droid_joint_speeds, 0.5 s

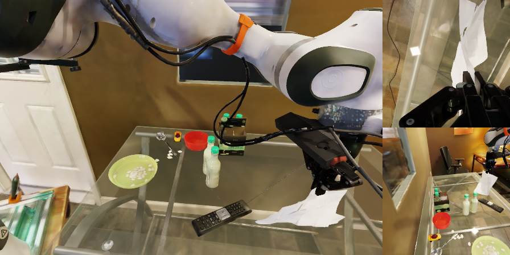R joints -4 41 -17 -74 12 118 -10, 727 -214 211, 6 -2 -100, 20 98 0, 9. Camera 333 -388 546, 35 80 -50, 92 -39 1

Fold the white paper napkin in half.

[0.16, 0.04, -0.05, -0.22, -0.08, 0.29, 0.16, 1.00]
